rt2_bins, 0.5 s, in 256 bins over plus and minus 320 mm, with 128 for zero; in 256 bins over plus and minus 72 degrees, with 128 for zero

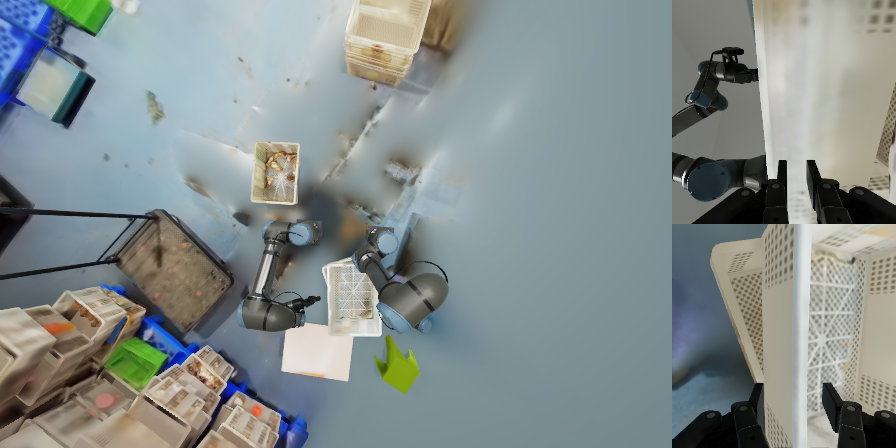R -404 -302 400, -5 46 -88, -10 88 47, 57. L -455 135 333, 36 -93 0, 0 0 -100, 21. Camera 85 6 1641, -1 4 -100, 9 -100 -4

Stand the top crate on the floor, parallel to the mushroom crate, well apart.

0 128 130 129 123 127 128 91 128 128 128 128 128 128 196
